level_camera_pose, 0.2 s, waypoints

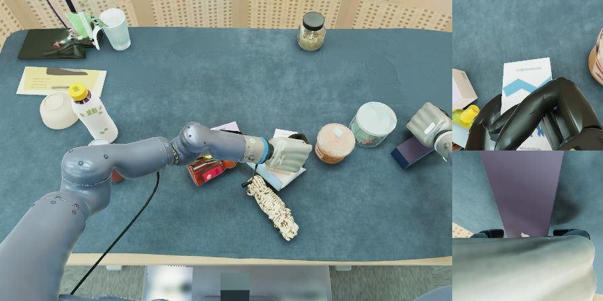R 523 840 453, 51 86 4, -48 24 85, 69, tips -16 83 132, -24 140 143, -35 75 101, -46 77 80, -64 76 77. L 123 826 412, -6 85 53, 94 23 -27, 62, tips 4 84 132, 17 137 147, 28 73 101, 37 82 77, 52 86 66. Camera 872, -2 90 44, 100 2 0
R631710363551586504452524585069t500500500i500500500m500500500r500500500l500500500 L531707353494585553594523473062t500500500i500500500m500500500r500500500l500500500

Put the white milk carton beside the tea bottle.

R631710363551586504452524584076t500501499 L531706354494584554594523474017
